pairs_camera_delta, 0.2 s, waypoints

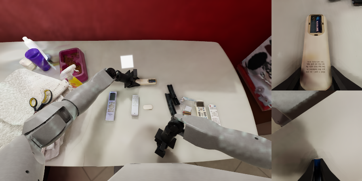R 129 307 731, -26 76 59, -85 -48 24, 9. L 16 -58 913, 82 18 54, 5 92 -39, 44. Base. Head 0 64. Camera 810, 0 -43 -90

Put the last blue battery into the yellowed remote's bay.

R: position x=-6 y=-27 z=-36 rotation rx=-0.9 ry=-1.5 rz=+2.4 grip=-9 | L: grip=-44 | base forward=+0 left=+0 turn_left=+0.0 | head pan=+0.0 tilt=+0.1
